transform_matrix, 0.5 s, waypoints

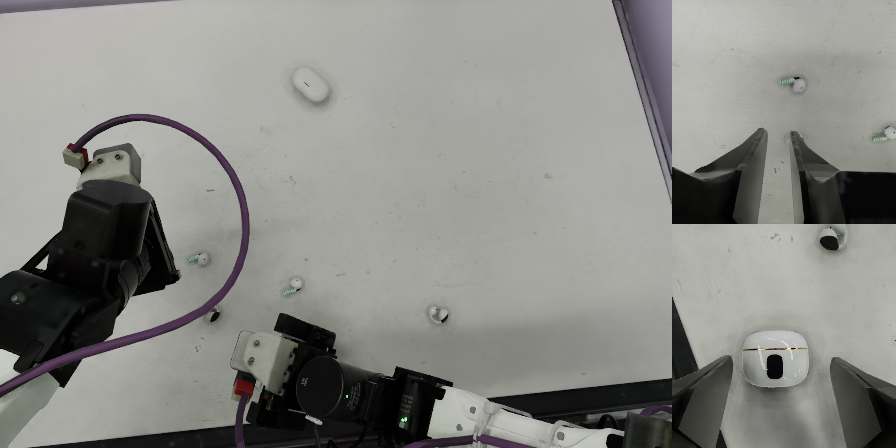R 152 67 45, 31 75 -58, 92 -38 0, 70. L 301 189 134, 56 2 -83, 11 -99 5, 16. Camera 135 -11 771, 27 -3 -96, -11 -99 0
right matrix: 0.220 0.924 0.314 0.152 0.533 -0.383 0.754 0.067 0.817 0.001 -0.577 0.045; gripper: 0.070
left matrix: 0.824 0.109 0.556 0.301 0.119 -0.993 0.018 0.189 0.554 0.051 -0.831 0.134; gripper: 0.016

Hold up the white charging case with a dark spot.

right matrix: 0.203 0.933 0.296 0.148 0.538 -0.359 0.763 0.068 0.818 0.004 -0.575 0.025
left matrix: 0.824 0.109 0.556 0.301 0.119 -0.993 0.018 0.189 0.554 0.051 -0.831 0.135
